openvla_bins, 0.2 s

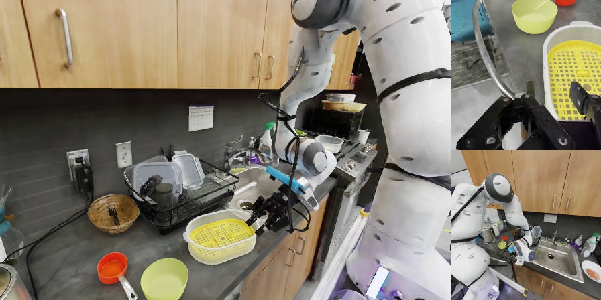R 89 242 678, -76 62 -18, -46 -31 83, 48. Camera 547, 6 -95 -32

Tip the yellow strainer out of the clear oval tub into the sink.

118 141 129 126 130 130 141
